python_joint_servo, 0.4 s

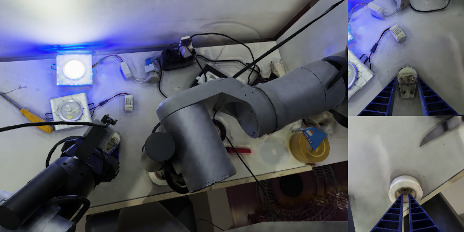R joints -58 -39 86 -126 -52 81 55, 134 -71 31, -6 -1 -100, -67 -74 5, 12. L joints 22 21 -35 -126 6 49 100, 224 44 14, 50 -44 -75, -67 -75 -1, 41. Camera 135 6 623, 20 -20 -96, -17 -97 17
right.servo_j([-1.010, -0.686, 1.507, -2.199, -0.901, 1.408, 0.962])
right.gripper.move(0.012)
left.servo_j([0.381, 0.370, -0.615, -2.194, 0.100, 0.847, 1.748])
left.gripper.move(0.041)

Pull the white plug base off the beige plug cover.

right.servo_j([-1.078, -0.717, 1.389, -2.184, -1.086, 1.385, 0.876])
right.gripper.move(0.037)
left.servo_j([0.380, 0.373, -0.614, -2.193, 0.106, 0.843, 1.748])
left.gripper.move(0.000)
